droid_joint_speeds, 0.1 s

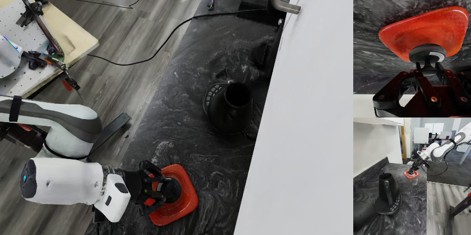R joints -46 71 51 -100 -27 176 -51, 753 78 63, 50 52 -70, -72 70 1, 35. Camera 844 22 714, -30 33 -90, 75 66 -1

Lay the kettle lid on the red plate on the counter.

[0.00, 0.13, -0.01, 0.11, -0.04, -0.02, -0.07, 1.00]
